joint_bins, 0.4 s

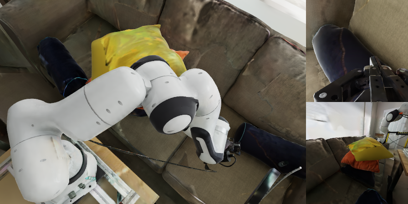R joints -22 67 -13 -92 -137 148 81, 536 -443 299, 37 -73 -58, -33 48 -81, 0. Camera 87 -297 1316, 33 30 -89, 67 -75 0

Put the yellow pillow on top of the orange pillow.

122 146 130 151 132 129 128 1
